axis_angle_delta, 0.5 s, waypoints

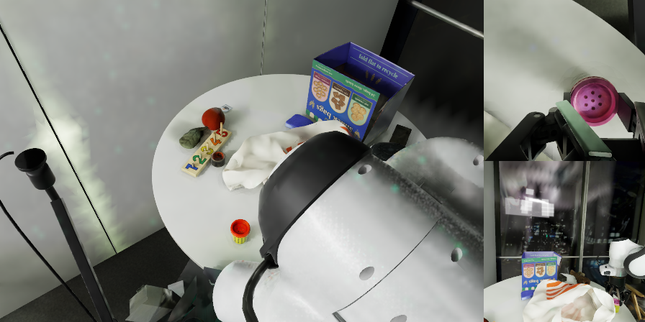R 301 -111 57, -2 -16 -99, -100 9 0, 50. Camera -213 -4 868, 60 28 -75, 44 -90 2

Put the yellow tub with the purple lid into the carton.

position: 2.3 0.8 6.4; rotation: 0.11 -0.06 0.99 3.5; gripper: 1.0
